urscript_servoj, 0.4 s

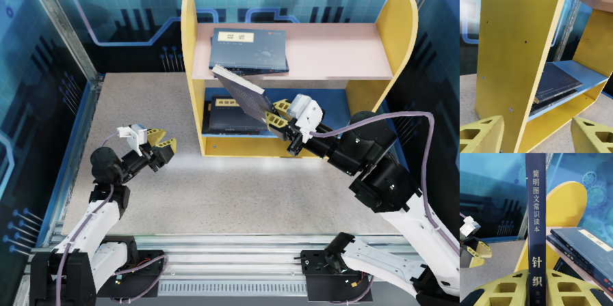R joints 42 52 73 -21 -10 -21, 207 -81 465, 62 78 -1, 73 -58 36, 9. L joints -1 55 19 37 45 -15, 295 181 237, 69 -72 -1, -70 -67 25, 50. Camera -167 -3 945, 50 1 -86, 0 -100 -1
servoj([0.7324, 0.9029, 1.2674, -0.3684, -0.1659, -0.3649]) # right
rq_move(229) # right
servoj([-0.0132, 0.9667, 0.3306, 0.6484, 0.7858, -0.2641]) # left
rq_move(118) # left

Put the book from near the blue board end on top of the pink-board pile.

servoj([0.8451, 0.9717, 1.4792, -0.5742, 0.0748, -0.5967]) # right
rq_move(255) # right
servoj([-0.0208, 1.0743, 0.2909, 0.6502, 0.5150, -0.1570]) # left
rq_move(104) # left
